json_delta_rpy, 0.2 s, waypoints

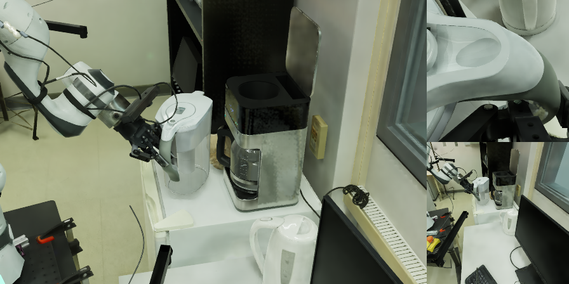R 484 49 204, 57 -45 -69, -73 -66 -17, 27. Camera 130 -1089 1005, 34 78 -53, 92 -40 0

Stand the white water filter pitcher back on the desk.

{"arm": {"position": {"x": -2.7, "y": -2.8, "z": -2.4}, "rotation": {"roll": -0.2, "pitch": 0.3, "yaw": -0.8}, "grip": 0.00}}
